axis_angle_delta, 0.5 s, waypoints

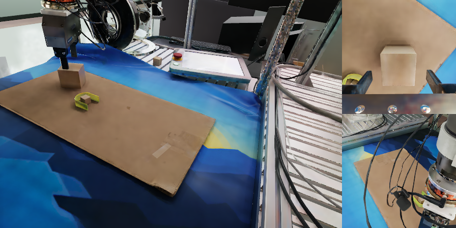R 606 207 92, -1 0 -100, 88 47 -1, 84. Camera 178 -288 354, 77 26 -58, 40 -91 12

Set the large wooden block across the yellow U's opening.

position: 0.0 0.0 -4.0; rotation: -0.12 0.98 -0.15 0.1; gripper: 4.6
